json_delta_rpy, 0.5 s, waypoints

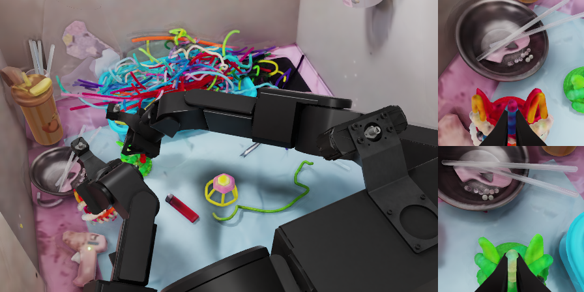R 571 173 64, 31 58 -75, 89 -46 0, 7. L 481 267 93, 63 22 -74, 34 -94 0, 7. Camera -147 288 929, 57 -28 -77, -43 -90 0

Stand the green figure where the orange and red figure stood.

{"right": {"position": {"x": -2.8, "y": 4.1, "z": -1.9}, "rotation": {"roll": 0.3, "pitch": 0.5, "yaw": 0.1}, "grip": 0.18}, "left": {"position": {"x": 1.7, "y": 1.5, "z": 5.0}, "rotation": {"roll": 0.1, "pitch": -0.8, "yaw": -0.2}, "grip": 0.00}}
